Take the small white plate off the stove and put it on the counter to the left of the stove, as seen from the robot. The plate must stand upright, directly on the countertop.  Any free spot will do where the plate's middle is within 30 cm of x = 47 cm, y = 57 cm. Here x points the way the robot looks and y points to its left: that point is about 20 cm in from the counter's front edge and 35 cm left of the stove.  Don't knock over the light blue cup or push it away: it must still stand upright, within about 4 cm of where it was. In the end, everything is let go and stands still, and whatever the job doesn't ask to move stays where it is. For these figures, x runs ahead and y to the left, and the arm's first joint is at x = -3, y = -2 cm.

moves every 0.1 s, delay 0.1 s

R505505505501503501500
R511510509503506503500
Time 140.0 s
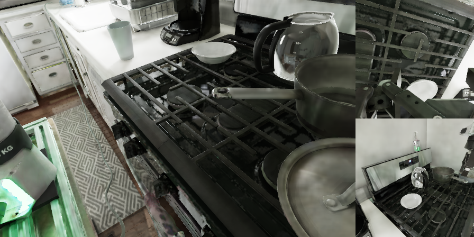C538 R491525373494595529425476561089e390433305

R520518517505511505488
R527525524507514507488
R527524522506513507490
R530526524505514507491
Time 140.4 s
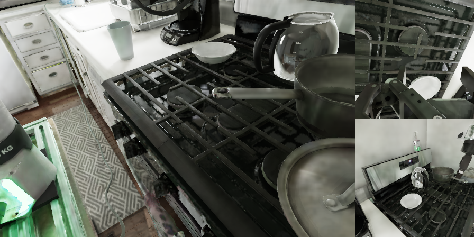C538 R495531377492593536433468567076e396431309

R533526526506516508491
R531522524505515507493
R533524525505515507492
R534526526506516507492
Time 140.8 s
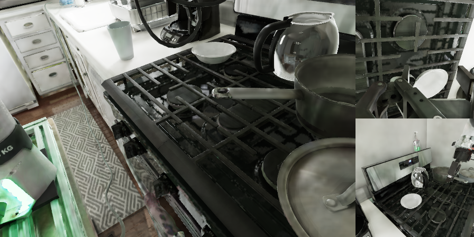C538 R503539385491589544447458574063e409429317

R531523524505514507493
R532526525505514507491
R533528526506515507491
R531525524506513505491
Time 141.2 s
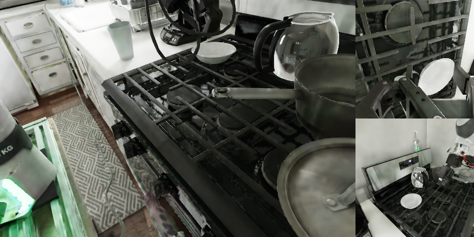C538 R508546392490586550461450578053e418428325

R531528525505513505490
R532530526505514506492
R529527524505513505493
R527527523505512504492
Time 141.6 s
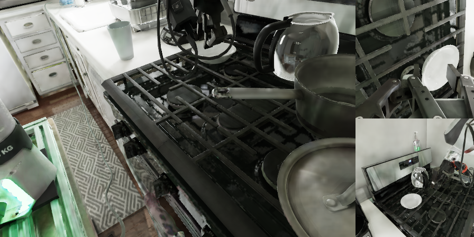C538 R515555400492582557478442579043e428430336

R525524520504511503492
R522521519504509503492
R519517517503508502500
R517514515503506501500
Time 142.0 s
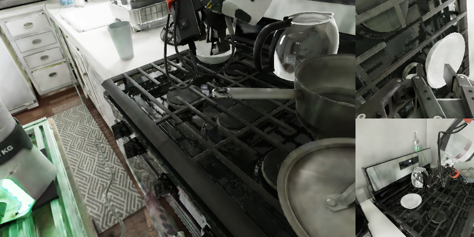C538 R519561404494579561488439578034e434433343

R513508511502504500500
R511506510502503500500
R510505509502503500500
R509505510502504500500
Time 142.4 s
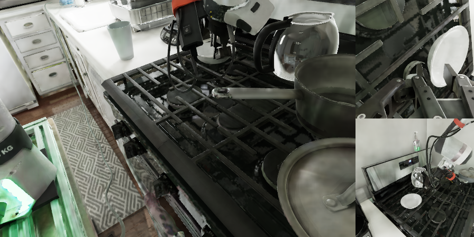C538 R521563406495578562492438578034e437435346

R509506510502504500500
R508507510502503500500
R509506509502503500500
R508504507
